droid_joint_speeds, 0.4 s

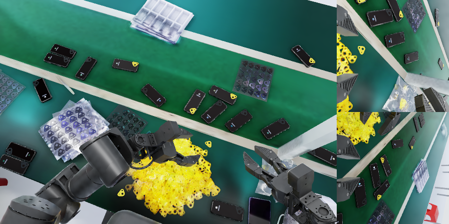R joints 28 -56 -31 -145 -58 51 21, 399 -199 182, 55 61 -57, 75 -67 0, 36. L joints -9 18 -26 -145 6 89 -27, 379 -22 103, 43 -61 -67, -78 -62 6, 72. Camera 152 -13 950, 35 13 -93, 35 -94 0

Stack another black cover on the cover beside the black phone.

[0.00, 0.00, 0.00, 0.00, 0.00, 0.00, 0.00, 0.66, -0.58, -0.19, 0.36, 1.10, 2.63, 0.00, 2.65, 0.33]
